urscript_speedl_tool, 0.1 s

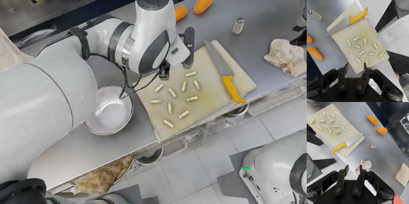R 373 580 453, -16 94 30, 33 -24 91, 44. L -45 649 410, 0 99 13, -10 13 -99, 57. Camera 886, -13 91 39, 99 14 0

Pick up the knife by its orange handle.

speedl(in_tool([-0.031, 0.009, 0.019, 0.03, -0.02, -0.25]), a=5) # right
rq_move(128) # right
speedl(in_tool([0.103, -0.026, 0.051, -0.04, 0.02, 0.50]), a=5) # left
rq_move(91) # left
